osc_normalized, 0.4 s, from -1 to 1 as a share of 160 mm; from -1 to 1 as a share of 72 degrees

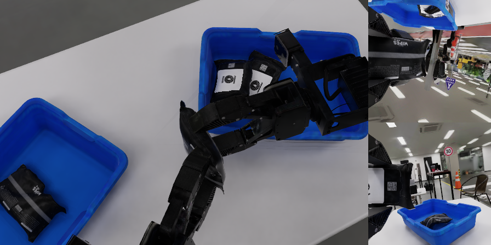R 433 -55 231, 15 98 -14, -15 -12 -98, 68. L 391 -53 238, 66 -75 -1, 14 12 98, 67. Camera 214 66 810, 39 -18 -90, -42 -91 0

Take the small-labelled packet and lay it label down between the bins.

[0.000, -0.001, 0.001, 0.000, -0.002, -0.002, -0.80, -0.005, -0.015, -0.004, 0.000, 0.000, 0.000, 0.51]
